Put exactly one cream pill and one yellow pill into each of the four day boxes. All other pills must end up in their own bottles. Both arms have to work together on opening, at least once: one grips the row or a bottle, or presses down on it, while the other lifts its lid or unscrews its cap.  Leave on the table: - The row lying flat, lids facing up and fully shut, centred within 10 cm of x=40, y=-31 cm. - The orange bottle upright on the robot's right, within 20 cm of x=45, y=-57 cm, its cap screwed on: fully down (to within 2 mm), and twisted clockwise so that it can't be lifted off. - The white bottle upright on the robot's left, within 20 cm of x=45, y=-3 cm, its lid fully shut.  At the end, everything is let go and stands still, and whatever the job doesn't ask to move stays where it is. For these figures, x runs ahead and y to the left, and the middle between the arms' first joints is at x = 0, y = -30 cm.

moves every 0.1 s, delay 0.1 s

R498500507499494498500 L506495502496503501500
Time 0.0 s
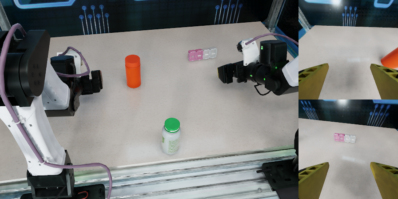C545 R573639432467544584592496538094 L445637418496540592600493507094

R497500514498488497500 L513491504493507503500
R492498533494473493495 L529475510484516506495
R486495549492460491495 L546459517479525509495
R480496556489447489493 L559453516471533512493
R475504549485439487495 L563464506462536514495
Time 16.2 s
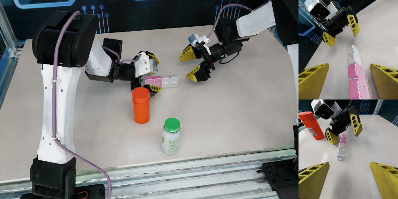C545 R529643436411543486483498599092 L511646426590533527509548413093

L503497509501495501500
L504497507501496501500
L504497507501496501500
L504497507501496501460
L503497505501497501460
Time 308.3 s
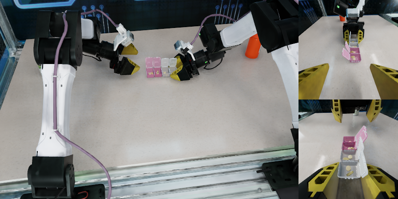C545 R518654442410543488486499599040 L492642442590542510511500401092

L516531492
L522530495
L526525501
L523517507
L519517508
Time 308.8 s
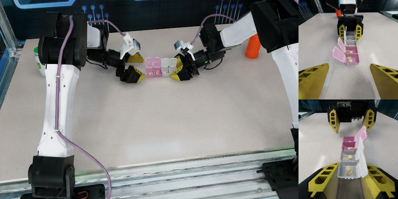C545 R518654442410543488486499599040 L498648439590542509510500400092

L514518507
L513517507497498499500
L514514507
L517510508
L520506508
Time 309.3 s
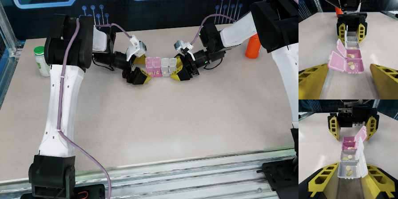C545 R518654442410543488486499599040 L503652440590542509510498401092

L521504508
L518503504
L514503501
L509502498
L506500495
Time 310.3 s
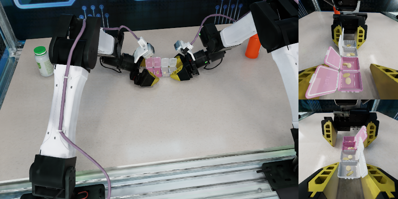C545 R518654442410543488486499599040 L509652439590542508511497401092

L504480497
L503486497
L503491496
L503492496
L503492496
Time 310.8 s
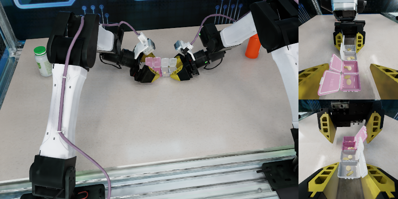C545 R518654442410543488486499599040 L509648439590542510511500401092

L503491497
L503491497
L503491498
L503493500
L501497501
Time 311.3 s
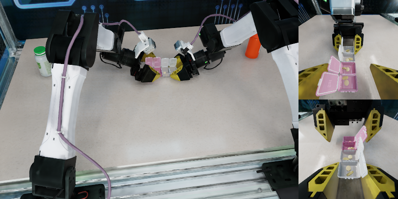C545 R518654442410543488486499599040 L510646438590542510511498401092

hold
hold
hold
hold
L500499500
L500498498
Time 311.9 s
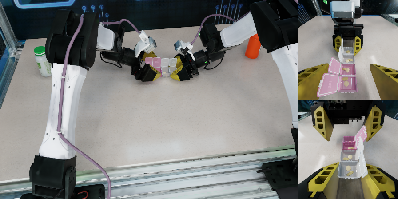C545 R518654442410543488486499599040 L510646438590542510512499401092

L500495494
L501490492
L502487488502501499500
L504487484502501498500
L505492480502501496500
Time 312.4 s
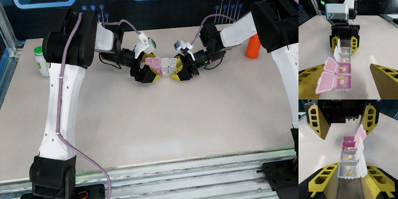C545 R518654442410543488486499599040 L510645434590542510512498401092

L505495478502501494500
L505496479502501492500
L506495479502501490500
L507493485502502490500
L507490490503503491500
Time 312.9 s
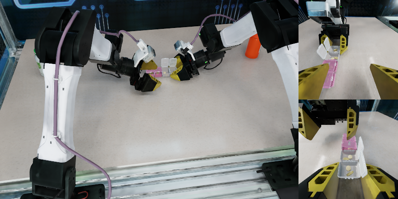C545 R518654442410543488486499599040 L510646425591539511513497401092

L506487498504503493500
L505488499503503494500
L504489499503503495500
L504491497502503496500
L503493497501503497500
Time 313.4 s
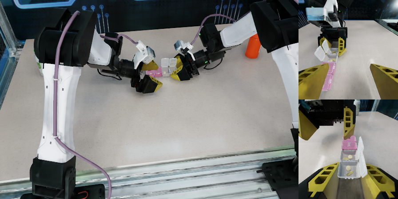C545 R518654442410543488486499599040 L511645424593535512513499401092

L503493496501503497500
L503494497501502497500
L502495498
L502497499
hold
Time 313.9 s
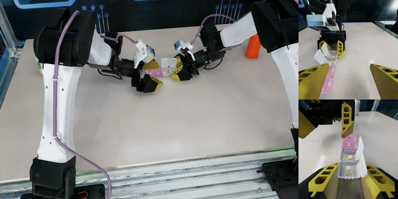C545 R518654442410543488486499599040 L512643423594532511511500401092

hold
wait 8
L499503500
L499506500
L499511500
L499516500
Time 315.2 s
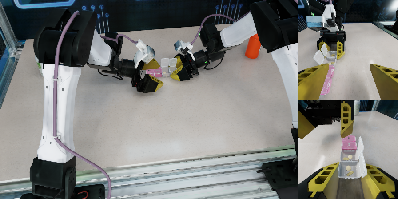C545 R518654442410543488486499599040 L512643423594531511511500401092

L499520500
L499525499
L499527499497500501500
L499529498496500501500
L499527498496500502500
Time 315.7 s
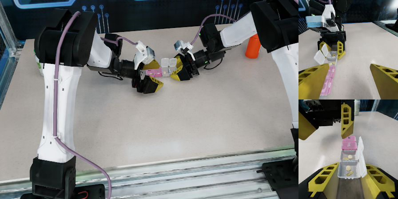C545 R518654442410543488486499599040 L512644423595531511511503401092

L499523498496500501500
L499521498496500501500
L499520498496500501500
L499521498496500501500
L499521498496500501500
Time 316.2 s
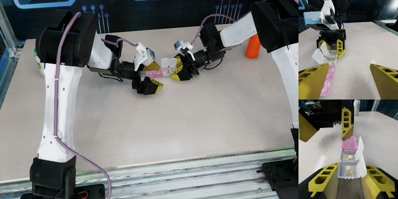C545 R518654442410543488486499599040 L512645423595531511511503401092

L499517498497500501500
L499511499497500502500
L499511498497499502500
L499511498496499502500
L499510498496499502500
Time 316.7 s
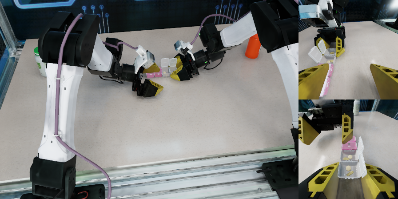C545 R518654442410543488486499599040 L512647423595530511510503401092

L499506498495499504500
L499503499495499505500
L497495503495499509500
L496487506495498512500
L489487516496498512500
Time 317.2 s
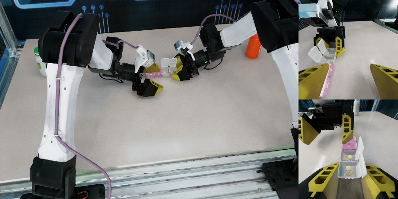C545 R518654442410543488486499599040 L512647424594532509509501400092

L483486524498498510500
L478487532500498507493
L474495534500499505493
L474502525498498504494
L479501516498499503500
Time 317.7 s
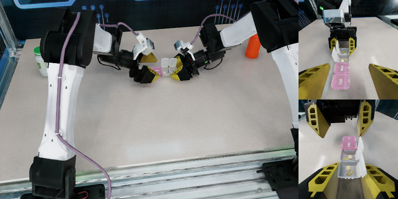C545 R518654442410543488486499599040 L508645435591540510510501401086

L488497506
L493492505
L494491504
L494490504
L495490505
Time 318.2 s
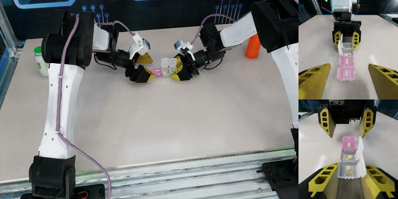C545 R518654442410543488486499599040 L505647436591541509511498401085

L495490505
L495491505
L495494503
L497496501
L499496501
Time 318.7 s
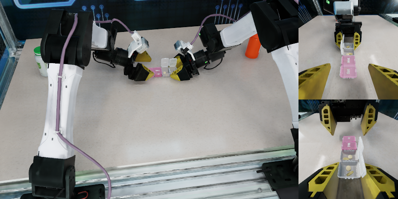C545 R518654442410543488486499599040 L504646437590542509511499401085

L501496501
L501496501
L501496501
L501496501
L501496501
L501496501
L501496501
L501496501
L501496501
L501496501
L501496500
L500497500
L500497500
L500497500
L500497500
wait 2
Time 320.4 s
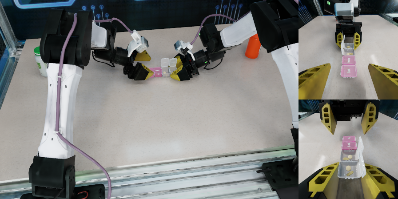C545 R518654442410543488486499599040 L504645438590542510511500401085

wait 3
L501503500
L502505500
L503511501
L503518501
L502523501
L503528501
L503530500
L502533498497499500500
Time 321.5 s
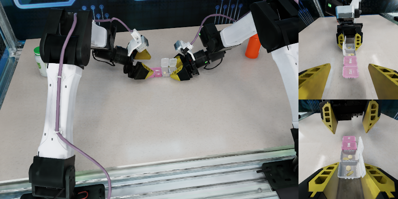C545 R518654442410543488486499599040 L504644439590541511511503401085

L502533497495499500500
L502533495495500500500
L502534493494500500500
L502533493494500500500
L502532493494500500500
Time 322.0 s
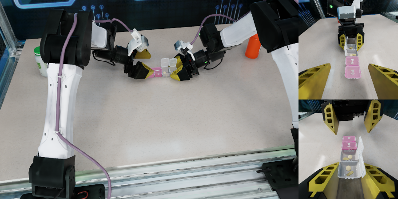C545 R518654442410543488486499599040 L504645440590541512512505401085

L502529493494500501500
L502518494496500500500
L502505498
L501498501
L500497501
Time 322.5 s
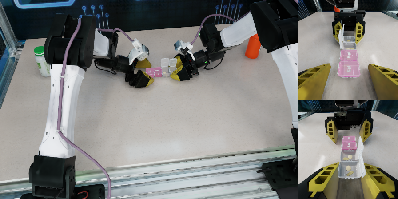C545 R518654442410543488486499599040 L504653438590542510512499401085

L500498501
L500498500
L500498500
L500498500
L500498500
L500498500
L500498500
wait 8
R500501500500499500505 L500499500500500500495
L500500500500500500495
L500501500500500500490
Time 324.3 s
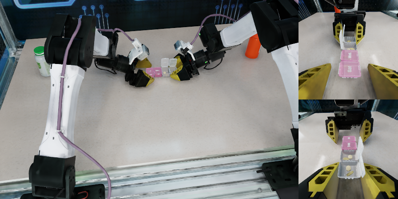C545 R518654442410543488486499599040 L504653438590542511512499401081

L500502500500500500490
L500503500500500500490
L500504500500500500490
L500504500500500500490
L500503500500500500490
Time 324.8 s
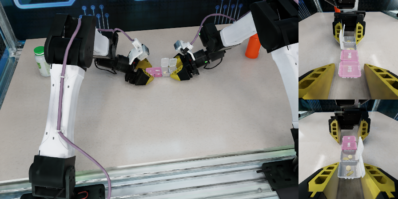C545 R518653443411543488485498599040 L504653438590542511512499401063

L500503500500500500490
L500503500500500500490
L500503500500500500490
L500504500500500500490
L500504500499500500490
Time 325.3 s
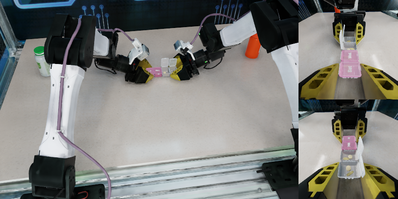C545 R518653443411543487485498599040 L504653438590541511512500401045

R500501499 L500503500499500500490
R500501498 L499503501500500501490
R500501498 L499503501500500501495
R500501498 L499503501500500501495
R500501498500500500508 L499503501500500501495
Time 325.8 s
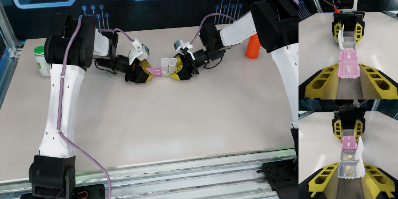C545 R518653443411543488485498599040 L504653438590541510512500401040

R500502498 L499503501500500501505
R501502498 L499503500
R501502498 L500503500
R501502498 L500503500
R501502497499500500519 L500503501
R501502498499500500519 L500503500
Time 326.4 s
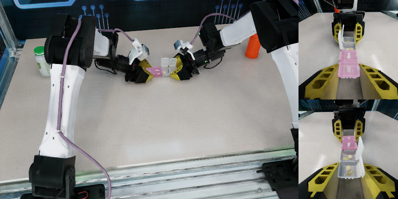C545 R518653443411543488485497599044 L504653438591541510512500401040

R501502497499500500512 L499503500
R501502496 L499503499
R501502496 L499503499
R501502496 L499503499
R502501497498500500517 L499503499
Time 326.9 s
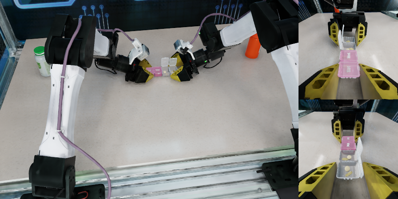C545 R518653444410543489486496599059 L505653438591541510511500401040

R503500498497500500517 L499503499
R504498500498500500521 L499502500
R505496502498500500513 L499502500
R505495503498500500513 L499502500
R505494504498500500507 L499502500
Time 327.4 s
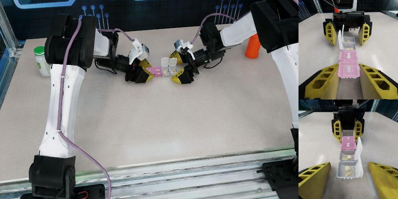C545 R518653444410543489486497599088 L505653438591541510511500401040

R504494504
R503493504
R502493504 L499502500
R502493504
R502493504
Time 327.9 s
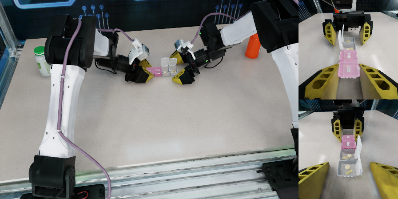C545 R519654444411544488486499599092 L505653438591541510511500401040

R502493504
R502493504
R502493504
R501493504
R499493503
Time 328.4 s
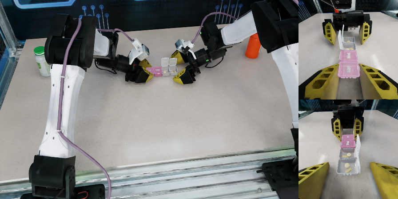C545 R520654444411544488486499599093 L505653438591541510511500401040

R498493501
R497494501
R497494501
R497494501
R497494501
R497494500
R497495500
R498496499
R498496499
R498496499
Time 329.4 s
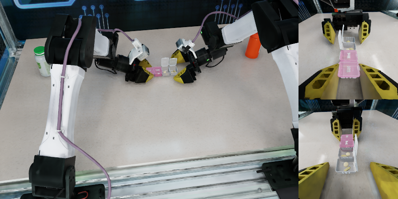C545 R520653445411544488486500599093 L505653438591541510511501401040

R498496499
R499496500
R499497500
R500497500
R500497501
R499498502
R498498503
R496498506
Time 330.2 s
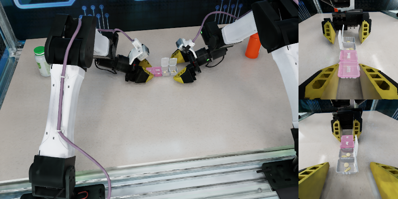C545 R520653445411543488486500599093 L505653438591541510511501401040

R495499508
R493502507
R492508504
R488514498496500498500
R484516493496500497500
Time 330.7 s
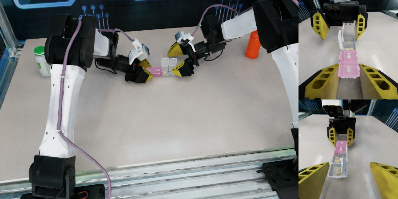C545 R518648449410542490487495599093 L505653438591541510511501401040

R483515489497500497500
R484513490
R491512490
R497510489499501497500
R499503491500502497500
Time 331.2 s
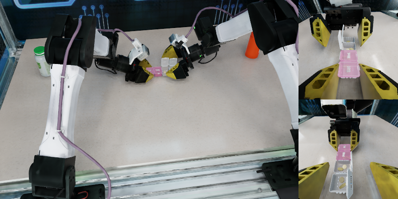C545 R513650446410541487485499599093 L505653438591541510511501401040

R499493494502501498500
R498485495504501498500
R497478496505501498500
R497477496505501498500
R498480496504501498500
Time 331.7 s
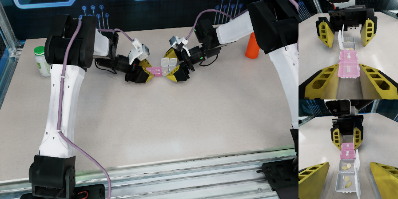C545 R514649444410541487486501599093 L505653438591541510511501401040

R499489496503501497500
R500495495501501497500
R500497495501501497500
R500497495501501497500
R500497495501501497500
R500497496501501497500
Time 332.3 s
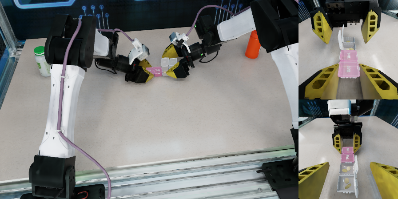C545 R513646444410541487486500599093 L505653438591541510511501401040

R499496497502501497500
R499496499
R500498499
hold
R501503500
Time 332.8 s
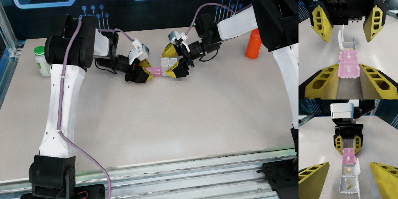C545 R513645443411544489487498599093 L505653438591541510511501401040

R501502500
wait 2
R500500499
R501499498
R501496493
R501493490
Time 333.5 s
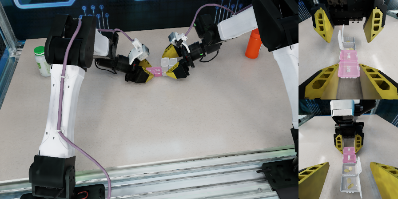C545 R514646442411544488487499599093 L505653438591541510511501401040

R501489486501500502500
R499487485502500503500
R498489483503500506500
R497491482503499508500
R497493480502499510500
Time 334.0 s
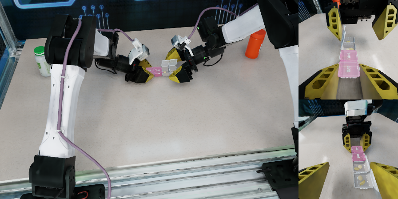C545 R516645435411544489488502599093 L505653438591541510511501401040

R496493480502498511500
R495491486503498511500
R494487493504498510500
R493486499504498509500
R493486501504498507500
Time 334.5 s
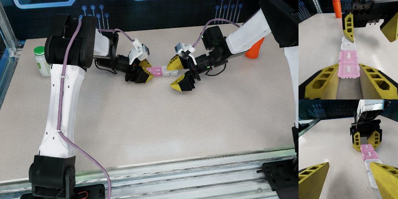C545 R517647427409539489489503599093 L505653438591541510511501401040

R494487501504498506500
R495488500504497505500
R495489500504497505500
R495489500504497505500
R496490500503498504500
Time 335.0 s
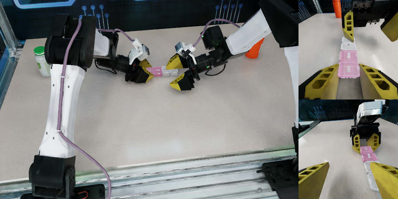C545 R516645428408537489488502599093 L505653438591541510511501401040

R497493500503499503500
R499496501
hold
R501502500
R501503499
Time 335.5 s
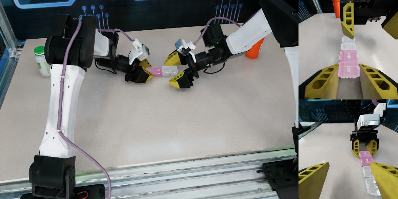C545 R515643428406533488487497599093 L505653438591541510511501401040

R501503499
R501502500
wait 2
R500503501
R500506500
R500511500
R501517500
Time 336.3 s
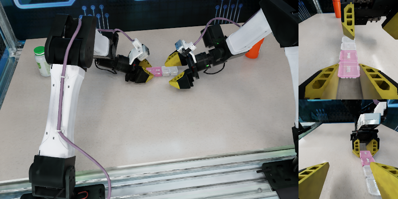C545 R515643428406533488487498599093 L505653438591541510511501401040

R501522499
R501526499
R501528499497500498500
R501530498496500498500
R501528498496500498500
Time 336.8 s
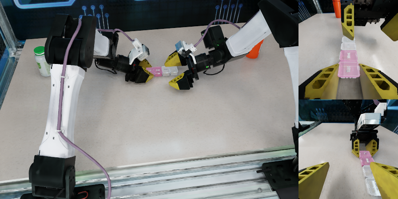C545 R515644428406533489487495599093 L505653438591541510511501401040

R501524498497500498500
R501522498496500498500
R502521497496500498500
R502521497496500498500
R502522497496500498500
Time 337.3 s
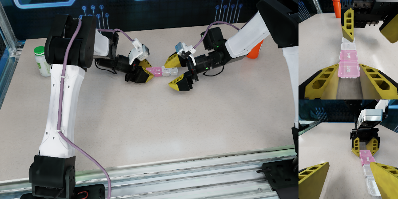C545 R515645428406533489487495599093 L505653438591541510511501401040

R502519497496500498500
R501512498
R502512498497500497500
R502511498496501497500
R502511498496501497500
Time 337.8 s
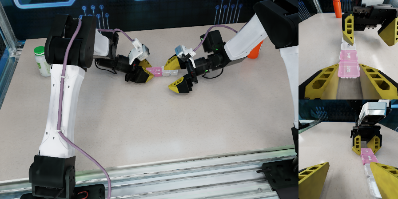C545 R515647428406532489486494599093 L505653438591541510511501401040

R502506498496501495500
R502502498496501493500
R506493502497501490500
R510484506497502487500
R523479514498503488500
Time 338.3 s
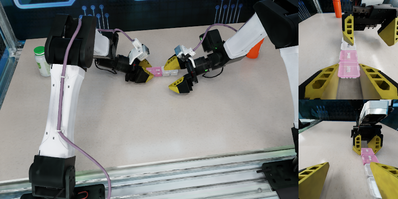C545 R515648428407534487484496599093 L505653438591541510511500401040

R535474523500503489500
R545470529502503493500
R551466534503503496500
R542470525504501498500
R529475514503499499500
